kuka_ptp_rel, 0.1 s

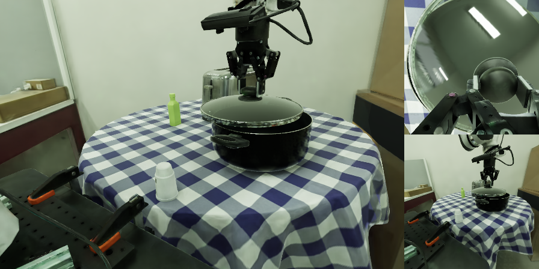R joints -7 14 -12 -125 5 141 -7, 533 -178 169, 1 1 -100, 25 97 1, 48. Camera -9 -398 288, 77 52 -37, 55 -84 -5

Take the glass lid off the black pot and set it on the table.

PTP_REL {A1 1.42, A2 -1.81, A3 1.10, A4 -2.73, A5 -0.82, A6 0.90, A7 3.10}
GRIP(7.1)
